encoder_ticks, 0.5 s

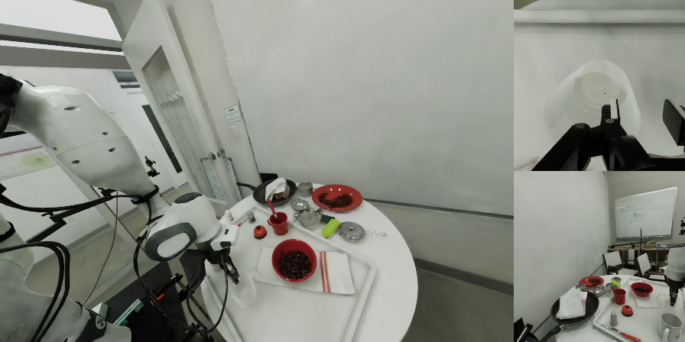R joints 7 17 -17 -160 -2 177 -6, 361 -88 85, 2 -9 -100, 2 100 -9, 40. Camera 304 -470 592, 55 74 -38, 71 -66 -25
2127,2238,1850,227,2024,4066,1985,40

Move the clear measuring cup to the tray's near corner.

2107,2263,1871,246,2059,4063,1946,0
